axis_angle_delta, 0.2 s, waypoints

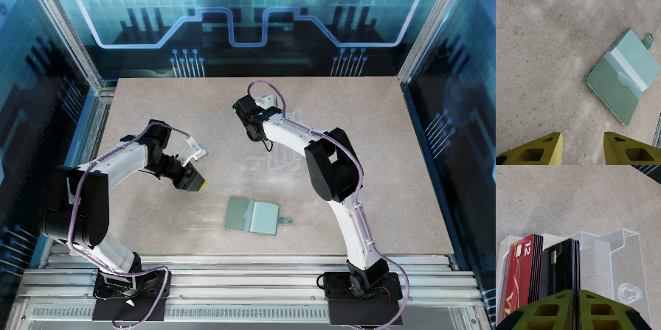R 486 -112 86, 63 -46 -63, -6 -83 56, 3. L 271 134 92, 0 -69 -73, -75 -48 46, 29. Camera -169 -12 933, 51 1 -86, 1 -100 -1

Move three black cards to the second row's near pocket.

right position: -0.1 -0.1 2.5; rotation: 0.74 0.67 0.02 1.0; gripper: 0.0
left rotation: 0.88 -0.24 -0.42 0.1; gripper: 2.8
